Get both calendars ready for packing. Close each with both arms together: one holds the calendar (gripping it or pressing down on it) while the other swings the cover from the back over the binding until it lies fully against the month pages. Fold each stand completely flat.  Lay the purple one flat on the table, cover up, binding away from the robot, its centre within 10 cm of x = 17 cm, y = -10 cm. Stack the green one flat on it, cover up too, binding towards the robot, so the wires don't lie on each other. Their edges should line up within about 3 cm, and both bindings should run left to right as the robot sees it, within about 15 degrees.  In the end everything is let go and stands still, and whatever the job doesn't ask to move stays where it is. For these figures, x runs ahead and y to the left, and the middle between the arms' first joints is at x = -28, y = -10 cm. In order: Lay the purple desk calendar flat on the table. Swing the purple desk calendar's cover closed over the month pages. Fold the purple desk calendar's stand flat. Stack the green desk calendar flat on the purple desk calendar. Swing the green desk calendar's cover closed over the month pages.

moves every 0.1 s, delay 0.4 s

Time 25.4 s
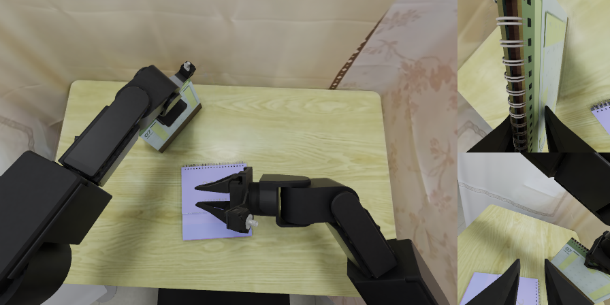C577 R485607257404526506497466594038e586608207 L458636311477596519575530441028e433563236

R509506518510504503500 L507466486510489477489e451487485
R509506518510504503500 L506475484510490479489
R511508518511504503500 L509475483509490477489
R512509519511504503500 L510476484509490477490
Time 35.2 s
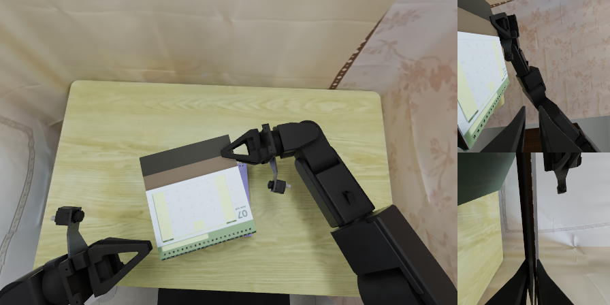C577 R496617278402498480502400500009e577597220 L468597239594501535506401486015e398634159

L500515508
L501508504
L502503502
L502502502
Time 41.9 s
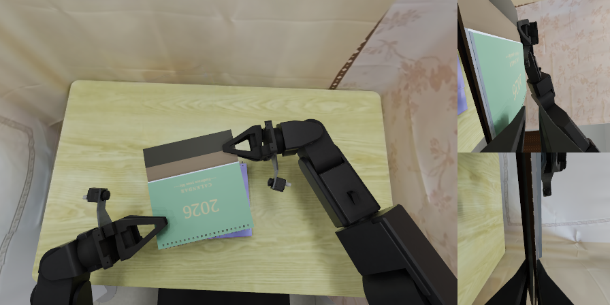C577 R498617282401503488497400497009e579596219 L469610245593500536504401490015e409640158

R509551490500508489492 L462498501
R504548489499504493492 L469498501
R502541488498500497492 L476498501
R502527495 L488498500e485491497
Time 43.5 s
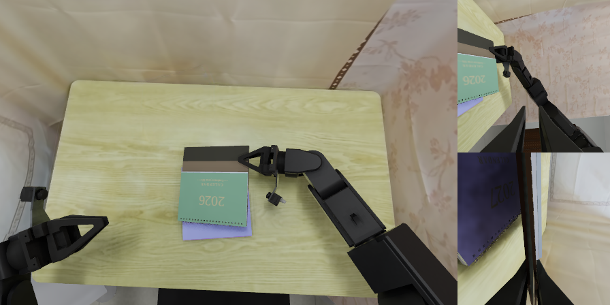C577 R507647281406530513470405501009e586601212 L445606246593501536506401488015e395633155

R497502492500493499492
R496503492500492499492
R496501494501493499492
R498503499501497500492
R500505502
R501504504500501500540
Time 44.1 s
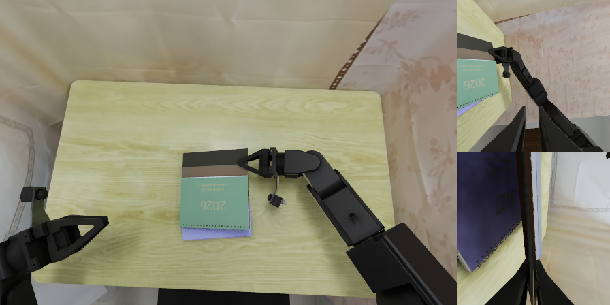C577 R506649278405531507469405499009e585601213 L445606246593501536506401488015e395633155

R502502503500501499540
R502500502500501499540
R502499502500500499538
R502499501500500500524
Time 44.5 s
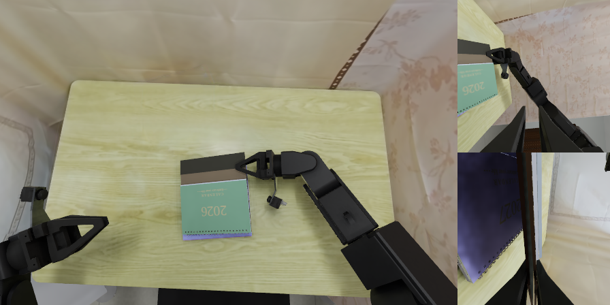C577 R505650277405530502469405497012e583602213 L445606246593501536506401488015e395633155

R502499502500500500511
R502500502
R502500502
hold
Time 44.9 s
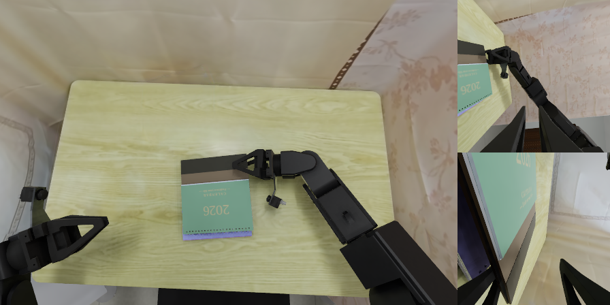C577 R505650277405531502469405497068e583602214 L445606246593501536506401488015e395633155

R501501501501500493500
R500503501501500486500
R498496498503498485500
R498489500504497486500
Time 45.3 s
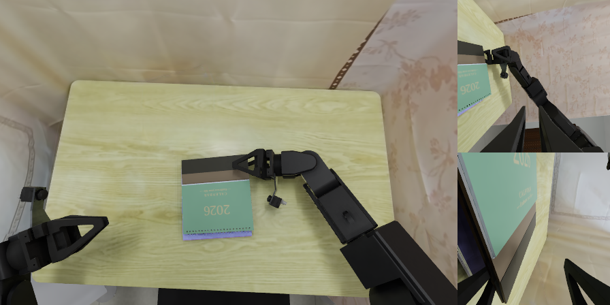C577 R505651277405531502469405497074e583602214 L445606246593501536506401488015e395633155

R500492499503497485500
R501495499503497485500
R514488500503497492500
R528484501503498498500
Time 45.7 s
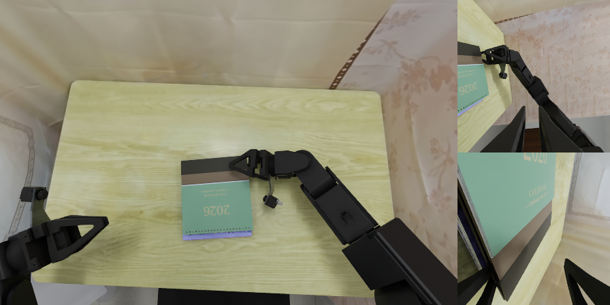C577 R505655277412548504452412499074e583599215 L445606246593501536506401488015e395633155

R530474503
R521463503
R502458501502498502500
R495463500502498502500
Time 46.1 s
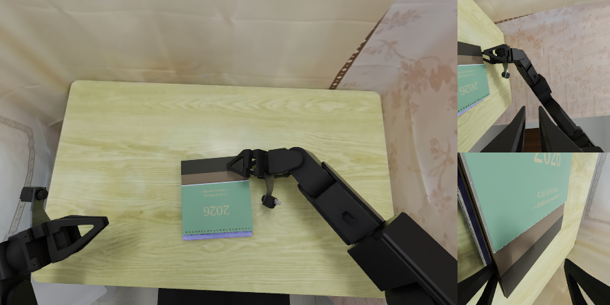C577 R506654277421561502439421496074e585593218 L445606246593501536506401488015e395633155

R498480498
R503489499
R504492500
R504493501
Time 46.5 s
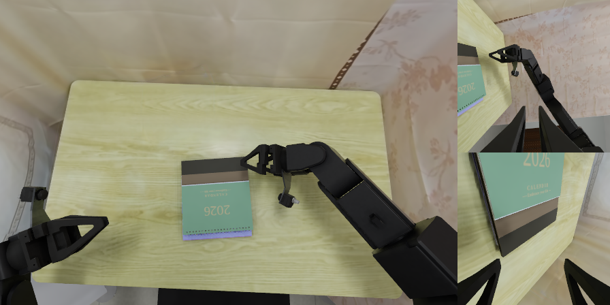C577 R513645278422563503437422497074e592587216 L445606246593501536506401488015e395633155

R504493501
R504493501
R503493501
R500495500
R499497500
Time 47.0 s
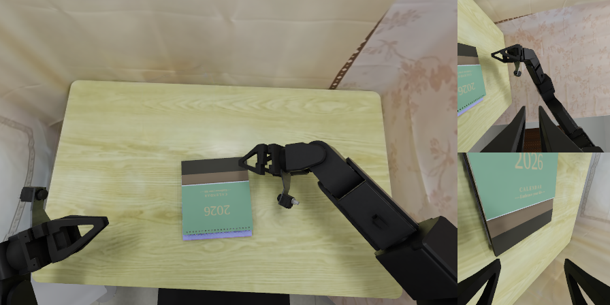C577 R512643277422563502437422497074e592586216 L445606246593501536506401488015e395633155

hold
hold
hold
hold
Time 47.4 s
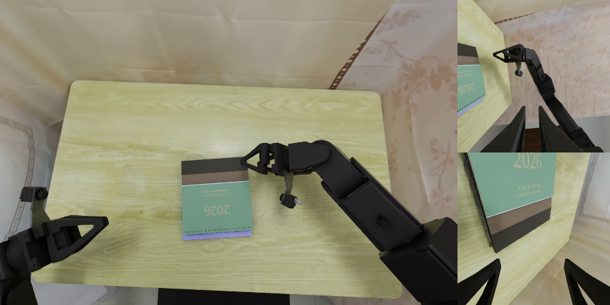C577 R513641277422562503438422496074e593585216 L445606246593501536506401488015e395633155

hold
hold
hold
hold
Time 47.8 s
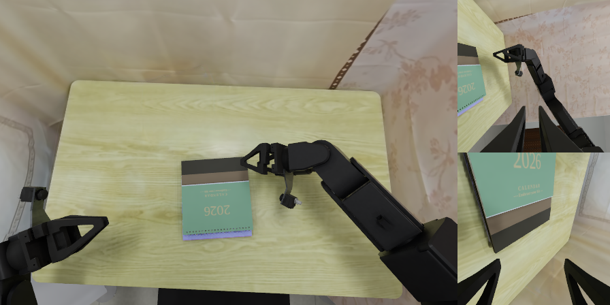C577 R513641277422562503438422496074e593585216 L445606246593501536506401488015e395633155

hold
hold
hold
hold
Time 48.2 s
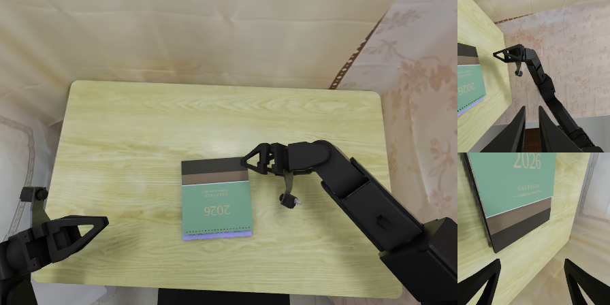C577 R513641277422562503438422496074e593585216 L445606246593501536506401488015e395633155

hold
hold
hold
hold
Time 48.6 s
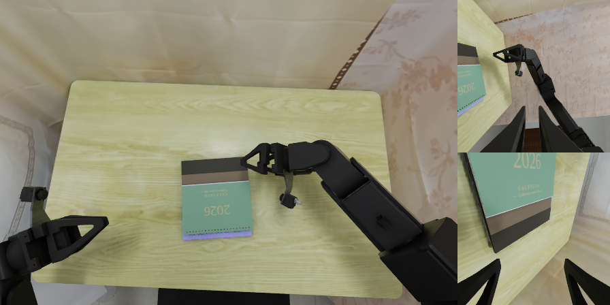C577 R513641277422562503438422496074e593585216 L445606246593501536506401488015e395633155

done
